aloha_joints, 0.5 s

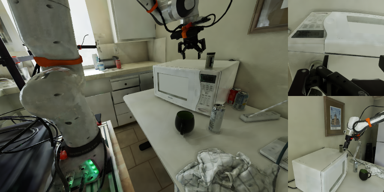R joints -4 6 15 -106 -2 127 -7, 646 123 374, 24 4 -97, -32 95 -3, 89. Camera 96 -384 469, 35 84 -42, 90 -42 -9
[-0.064, 0.109, 0.264, -1.846, -0.043, 2.217, -0.127, 1.00]

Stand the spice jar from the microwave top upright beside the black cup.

[-0.071, 0.451, 0.228, -1.175, -0.071, 1.781, -0.228, 1.00]
